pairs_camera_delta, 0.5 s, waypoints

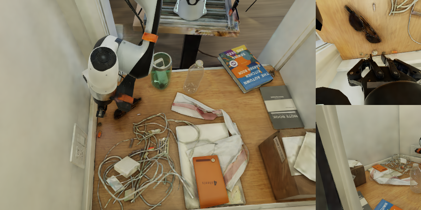R -226 19 840, -24 42 88, -8 89 -45, 40. Camera 815, 0 -45 -89

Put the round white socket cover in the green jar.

position x=-11 y=+22 z=+41 rotation rx=+0.3 ry=-0.2 rz=-0.3
